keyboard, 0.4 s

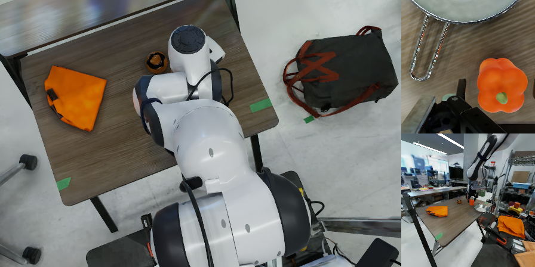R -26 1159 371, 0 100 0, -100 0 5, 71. Camera 1198, 0 98 22, 100 0 0

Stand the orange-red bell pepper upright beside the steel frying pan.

> r31 z18
